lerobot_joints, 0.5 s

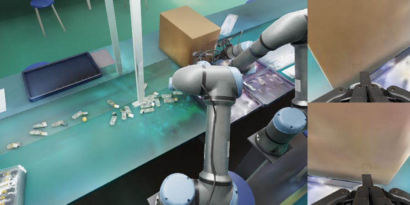R joints -96 -124 -120 18 101 -12, 653 -454 60, 71 12 -69, 17 -99 0, 0. L joints -125 -143 -84 9 92 -2, 647 -302 55, 66 -42 -62, -54 -84 0, 0. Camera -161 495 956, 56 -33 -76, -50 -87 0
{"right_j1.pos": -96.0, "right_j2.pos": -123.5, "right_j3.pos": -119.8, "right_j4.pos": 18.4, "right_j5.pos": 100.9, "right_j6.pos": -11.7, "right_grip.pos": 1, "left_j1.pos": -125.3, "left_j2.pos": -143.1, "left_j3.pos": -83.6, "left_j4.pos": 8.8, "left_j5.pos": 92.1, "left_j6.pos": -2.1, "left_grip.pos": 0}

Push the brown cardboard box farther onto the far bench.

{"right_j1.pos": -95.9, "right_j2.pos": -123.5, "right_j3.pos": -118.8, "right_j4.pos": 17.2, "right_j5.pos": 100.9, "right_j6.pos": -11.7, "right_grip.pos": 0, "left_j1.pos": -124.9, "left_j2.pos": -143.1, "left_j3.pos": -82.7, "left_j4.pos": 7.9, "left_j5.pos": 91.9, "left_j6.pos": -1.9, "left_grip.pos": 0}
